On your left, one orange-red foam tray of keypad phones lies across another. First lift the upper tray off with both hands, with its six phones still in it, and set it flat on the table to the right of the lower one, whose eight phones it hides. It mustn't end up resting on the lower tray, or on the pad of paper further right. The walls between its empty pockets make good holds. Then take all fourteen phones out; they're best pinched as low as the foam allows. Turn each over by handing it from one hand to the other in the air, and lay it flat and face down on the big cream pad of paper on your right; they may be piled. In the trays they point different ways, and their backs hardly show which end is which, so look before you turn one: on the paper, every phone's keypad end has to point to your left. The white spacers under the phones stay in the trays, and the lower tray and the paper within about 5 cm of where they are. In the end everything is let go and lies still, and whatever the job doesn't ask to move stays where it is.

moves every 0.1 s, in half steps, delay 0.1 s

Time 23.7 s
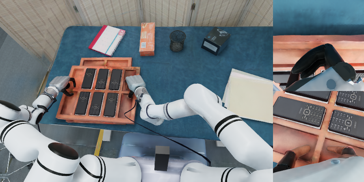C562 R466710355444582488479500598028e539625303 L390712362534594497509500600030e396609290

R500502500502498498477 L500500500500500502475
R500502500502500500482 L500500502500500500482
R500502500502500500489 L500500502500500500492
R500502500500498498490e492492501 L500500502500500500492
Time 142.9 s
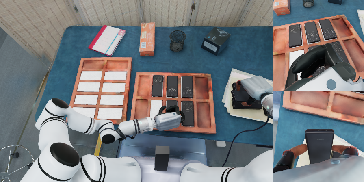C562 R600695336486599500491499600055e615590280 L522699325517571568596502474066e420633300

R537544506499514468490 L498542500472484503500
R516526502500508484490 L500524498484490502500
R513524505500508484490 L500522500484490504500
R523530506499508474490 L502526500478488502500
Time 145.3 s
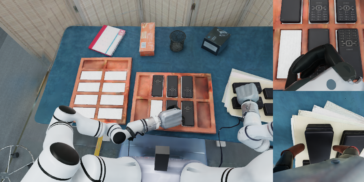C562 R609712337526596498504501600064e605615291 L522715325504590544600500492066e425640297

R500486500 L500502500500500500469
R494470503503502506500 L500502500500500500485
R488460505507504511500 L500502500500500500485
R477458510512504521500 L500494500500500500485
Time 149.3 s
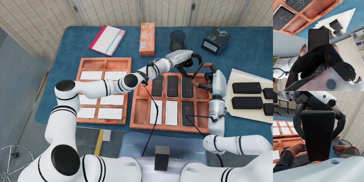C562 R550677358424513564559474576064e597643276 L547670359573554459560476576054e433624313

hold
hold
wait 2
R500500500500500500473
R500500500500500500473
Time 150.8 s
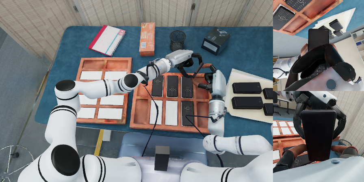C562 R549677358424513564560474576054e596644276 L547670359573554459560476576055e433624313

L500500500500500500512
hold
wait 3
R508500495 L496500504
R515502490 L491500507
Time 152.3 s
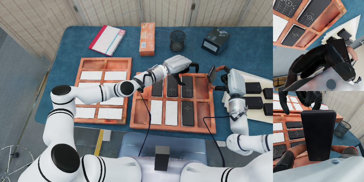C562 R571685356431548554546470584054e610627276 L541679352557576469574469559066e429627310

R556518501483494468490 L499530468528514515500
R557518503483494468490 L500530464528512515500
R559520502483494468490 L500532464528512517500
R557518503483494468490 L503532466526512518500
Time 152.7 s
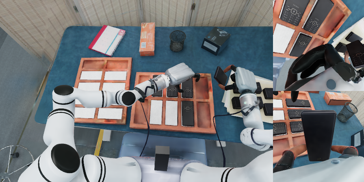C562 R583689356444570544535471589054e613616279 L541685345544588481584468544066e430627310

R557518503483496468490 L501532466526512516500
R559518502485496467490 L502532464526514516500
R557520503485494467490 L500532464526514518500
R559520502483494468490 L502530464526512518500
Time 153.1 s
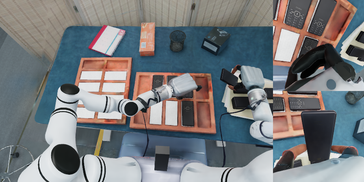C562 R594693356461586533525476594054e614609282 L541691339531595497591471529066e434628311

R559518504483494468490 L502530462526512516500
R559518504483494466490 L502532462526512516500
R559518504485496465490 L501532466526512518500
R557518505485496467490 L502532464526514516500
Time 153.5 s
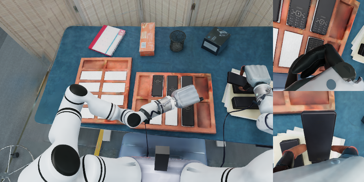C562 R607697357484597520515483597054e612604286 L541698332519597514597479516066e439630311

R557522503483494468490 L501534466526514516500
R555526503483494468490 L501536468528512517500e538514496
R530516503490498483490 L502522482515506509500e528504501
R520520502490498485490 L500520484513508509500
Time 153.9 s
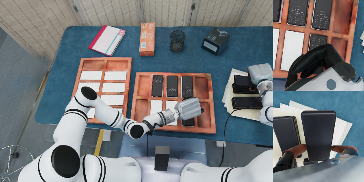C562 R617702357503600509510490599054e609603290 L542704325511595528599487504066e445632310

R526526501488496477490 L497522492521508512500
R522522500490498481490 L500524484515508511500
R510520501492498485490 L501520490513506509500
R508522501492496485490 L500518496515506509500
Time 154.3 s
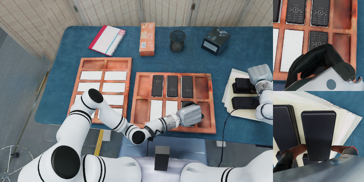C562 R621706357517598502507497600054e606606293 L541708324506591540600495498066e449634309

R504522502493496487490 L501516494511506507500
R504514500495498490490 L502512496509504505500
R502512502497500494490 L500510500506502503500
R502512502497500494490 L500510498
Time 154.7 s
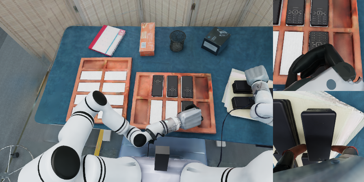C562 R622710358524597499505500600054e603609295 L541711323503589546600499495066e451635309

R500514500 L500510500502502502500
R500510500 L500508500e512498501
R502508500 L500508500e512498501
R502506500 L500506500
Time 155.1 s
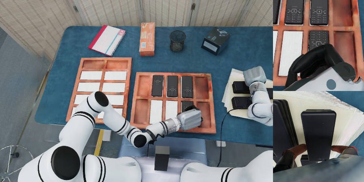C562 R622712358526597498504501600054e602611296 L541712323503588546600500494066e452636308

R502504498
hold
hold
hold
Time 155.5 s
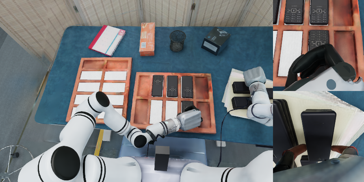C562 R622712358526597498504501600054e602611296 L541713323503588547600500494066e453636308

hold
R500500500500500498526 L500510500
R500500500500500498526 L498520502500502500500
R500500500500500500511 L498516500500504500494
L498508498502502502494
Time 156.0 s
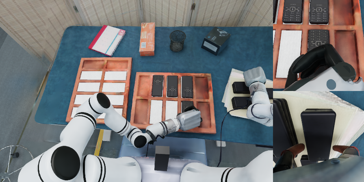C562 R622712358526596498505501600065e602611296 L541715324504588547600500493066e453637307

R500492500 L500504498502500502467
R500482500 L500502500500500500469
R488462497505498508500 L498500502500500500485
R477448494507498513500 L498502502500500500485
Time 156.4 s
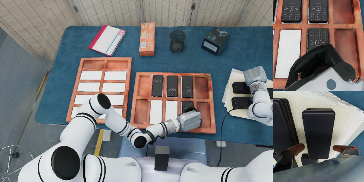C562 R621709357524597499504500600065e603607295 L542715323504588547600500492054e453637307

R467446489510494521500 L498494502500500500485
R456450486513492529500 L498488500
R454456480513488531500 L500474500506502499490
R452458481513486531500 L500460502512506499490
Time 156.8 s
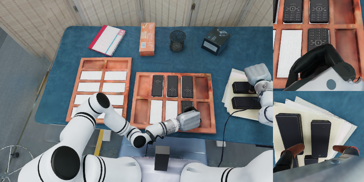C562 R612699355504600509499491600065e609599290 L541713323504587549600501491054e452636308

R452458481513484529500 L498454502520512498490
R450458483511484529500 L496454504526516497490
R450460483509482529500 L494454501528518495490
R450460483509480529500 L492452501530518495490
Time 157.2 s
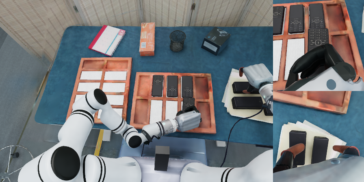C562 R600690351479597515490482598065e614595283 L540704323511578562598501481054e450632311

R452460483507478527500 L492452501528518495490
R454460484505478526500 L492454501528518495490
R454462484505476526500 L490454501530518495490
R452462483503476526500 L490454499527520493490
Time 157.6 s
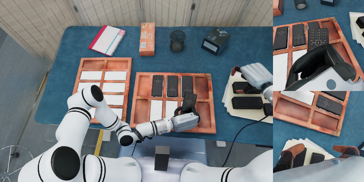C562 R588682348455588513479475595065e616592279 L538695323521563574595504470054e448629313

R452462483500476524500 L490452501527520493490
R452460485498474524500 L490452503527520493490
R450460487498474524500 L490454501527520493490
R450462487498474524500 L490454501527522493490
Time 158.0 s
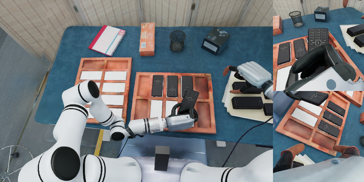C562 R578674344437578502468472590065e615592280 L536686323535547581590507457054e446624315

R446462485494474525500 L490452499527522491490
R446462485492474523500 L490452501527520491490
R446460485492474525500 L490454499527520491490
R446462485492474525500 L490454501527522491490
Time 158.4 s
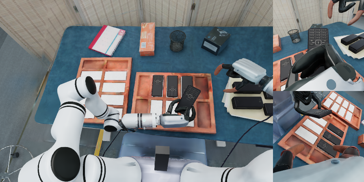C562 R567665341424563485458470586065e614592283 L534676324549528582584511446054e445620317

R444464485490474523500 L490454499525522490490
R444462485488474523500 L490452499525522490490
R444462483486476523500 L490454497527522489490
R444462483486476523500 L490454499527520487490
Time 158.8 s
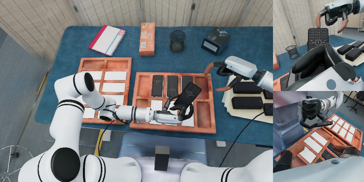C562 R555657338418546466449470580065e610595288 L531667324563509577576517437054e445617318

R444464481484476526500 L492454499525520488490
R444464481484478526500 L492452501525520488490
R448470479484480524500 L492456501525520488490
R456474480484482520500 L494464501521518488490
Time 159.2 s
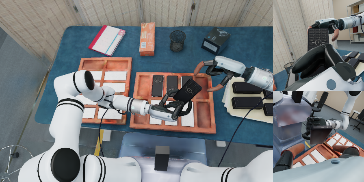C562 R544650334418525448442470576065e607599292 L529658324573489568568523431054e445615318

R468484485489488513500 L496476498513512491490
R477488486491490513500 L498482498511510493490
R479490486489490513500 L500482500511510493490
R479492488491492511500 L502482500509510493490
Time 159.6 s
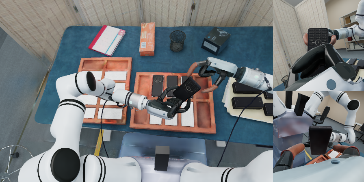C562 R539648330421512440439471574065e604602295 L528654325576478561564527428054e446616318

R485492491495494509500 L502486498508508495490
R489494491498496504500 L502492500504504498490
R489496491498498502500 L504496504502502498490
R487496489 L506496503502504498490
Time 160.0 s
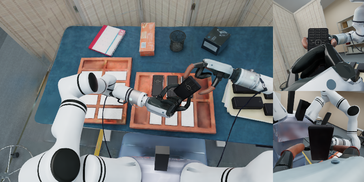C562 R536646328423507437438471573065e603604296 L529652325578475557562528427054e447618318

R489498491498498502500 L506496503
R493496493 L506496501
R493498495 L506498501
R496498496500500500490 L504498502
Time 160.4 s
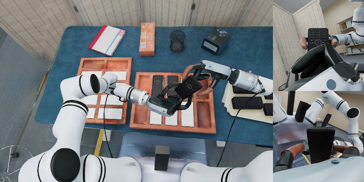C562 R535646327423506436438471573065e603603296 L530652326579474556562528427054e448619318

R498498498500500500490
hold
hold
hold
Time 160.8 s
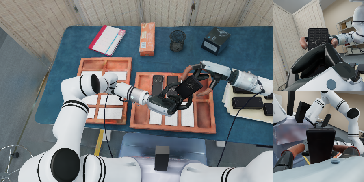C562 R535646327423506437438471573063e603603296 L530652326579474556562528426054e449619318

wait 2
R500500500500500500473
R500500500500500500473
R500500500500500500484
R500500500500500500484
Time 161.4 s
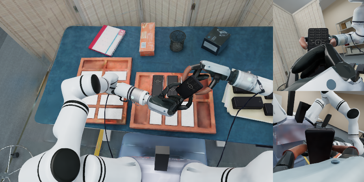C562 R534646327423506436438471573055e603603296 L530652326579474556561528426054e449619318

R500500500500500500484
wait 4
L498500500502500500525
L498500500502500500525
L500500500500500500512
hold
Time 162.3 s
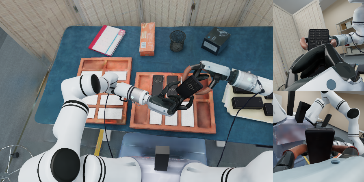C562 R534646327423506436438471573055e603603296 L530651326579473556562528426066e449619318

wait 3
R507502505 L495500494
R513504513 L489498491
R530516515503506494490 L477506490494496505500
R542526516507510489490 L467514491491492507500
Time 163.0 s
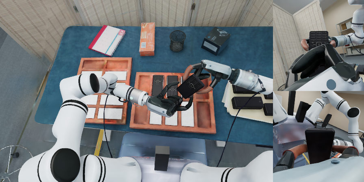C562 R537647329422507437438471573055e604604295 L528651325578475557562527427066e447617318

R552532515510514481490 L468528505483488512500
R553534511511518473490 L474536519477486514500
R553536509511522471490 L478540526475484514500
R553536507509522471490 L481540528475482514500
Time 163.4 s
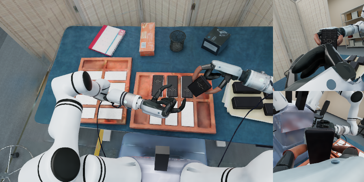C562 R548655331419527449443475578055e607600291 L522658327574491567567522429066e442616318

R553536505507522471490 L483540530475482512500
R553536505509524471490 L485540532475482512500
R553538505507524471490 L485540530475482512500
R553538505505522471490 L485538530475482512500
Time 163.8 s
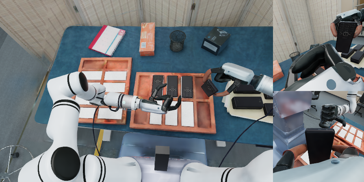C562 R559663332420548465451480585055e611591286 L519666333565511575574515434066e439616318

R551536505505522469490 L485538532475480512500
R551536503505524469490 L485540532475480512500
R551536503503524472490 L485540532475482510500
R551538503501522472490 L485538532475482510500
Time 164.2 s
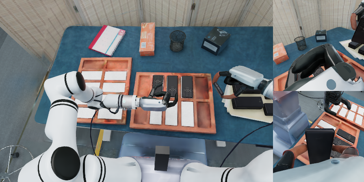C562 R569671334429567480461486591055e613585281 L516674340552531579581510442066e438615318

R551538503503522470490 L485538530475482510500
R551536503503522470490 L485538530475482510500
R549536503501522470490 L485540532475480510500
R549536505501520470490 L487538531475480508500
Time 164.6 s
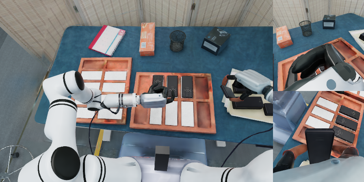C562 R581679335446584492472491596055e614582278 L513683346538550578588506453066e437614318

R547536503499520472490 L489536531473482509500
R547536503499520470490 L489536531473482509500
R545538504499518470490 L487536531475482507500
R542538502499518470490 L487538529475484507500
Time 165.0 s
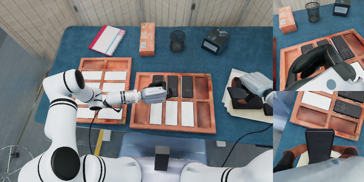C562 R592687336468595499483496598055e614583279 L510691352525568569593502464066e438613318

R541538504499518470490 L487538531475484507500
R539538506499516470490 L489538531475484507500
R539540506499514470490 L491540529475484507500
R539542506499514468490 L491540527475484507500
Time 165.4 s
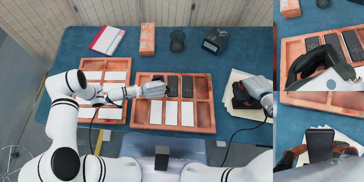C562 R602695336492600500494499600055e613590283 L507700359514581556597500476066e440614318

R520526504500508482490 L495524515484492504500
R513526505500508484490 L497522512486492503500
R523530506499508474490 L497528510480490504500
R512528503500508482490 L495524511484492504500
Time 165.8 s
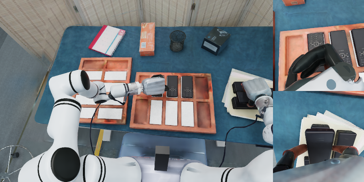C562 R608701336510599499500501600055e610599288 L506706362508589544599500484066e442615318

R505524506500506484490 L497520508486494503500
R507522505500504482490 L498520504486494503500
R498522504501504486490 L500516504490494503500
R500514504501502490490 L500512502492496501500
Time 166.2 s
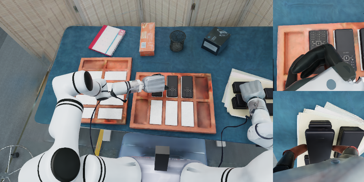C562 R609706337522597498504501600055e607607291 L505709363504593536599500489066e444616318

R500512504501502494490 L502510502
R500512502 L502512500498500500500
R498514502500500496490 L502514496496498500500
R500510502 L500510498
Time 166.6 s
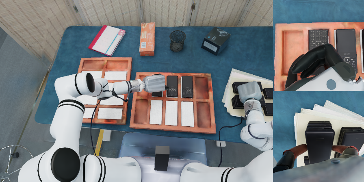C562 R609709337526597498504501600055e605611293 L506711363504594533600500490066e445617318

R500506502 L500506500
R500506502 L500506500
R500504502 L500506498
R502502500 L498504498
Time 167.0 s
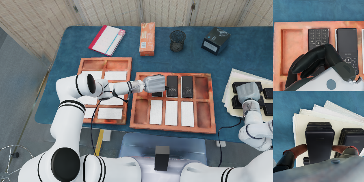C562 R609710337526596498504501600055e604613293 L506712363503594533600500491066e445618318

hold
hold
hold
hold
R500500500500500500525 L502510500
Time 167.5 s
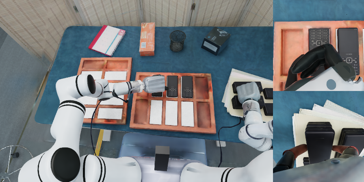C562 R609710337526596498504501600055e604613293 L505713363503594533600500491066e445619317

R500500500500500500525 L502520502
R500500500500500500514 L502518500500500502494
R500500500500500500505 L500510498500502502494
R500492500 L500502500500500500467
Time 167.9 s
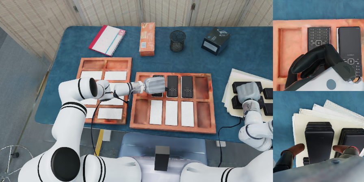C562 R609710337526596498504501600064e605612293 L505716364503594533600500491066e446622316

R500482500 L500500500500500500469
R490462501505500506500 L500500500500500500484
R482448500507498513500 L500500500500500500485
R470446499512492523500 L500492500500500500485
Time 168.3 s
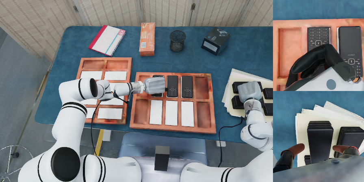C562 R607704337521598501504499600065e607608291 L506716363503594533600500491054e446621317

R464448498517490527500 L500484500
R461454494515488529500 L504464498508504499490
R457456494513486531500 L506448497516506496490
R457458492513482529500 L511444489522512494490
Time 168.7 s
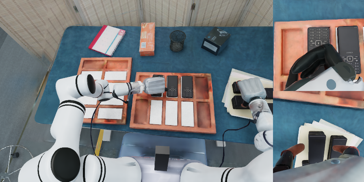C562 R598693337498599513497486599065e612601286 L506710362504592538599501488054e444617318

R457460492511482527500 L514444483530516495490
R457460492509480527500 L518446474531518493490
R457458494509478527500 L517448472531518491490
R459460494507476525500 L517452472531518493490
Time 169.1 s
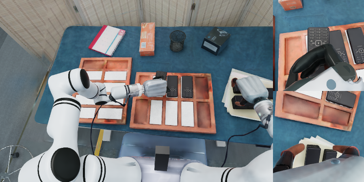C562 R587684336473594519486477596065e615595281 L509699358513581558597502475054e441613319

R459460496504476524500 L519452468531518491490
R457460496502474524500 L519452468531520491490
R455460496500474524500 L517454468529520491490
R458460498500474522500 L517452468529520491490
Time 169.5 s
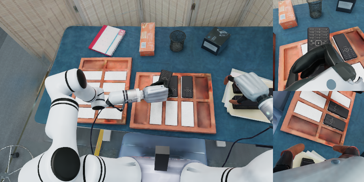C562 R577676335451586513475471592065e615590279 L513690351527564572592504462054e439613318

R456460498498472522500 L517454468531520489490
R456460498496472522500 L517454468531522489490
R456458500496472522500 L519456466529522489490
R456458500494472523500 L519454466529522489490
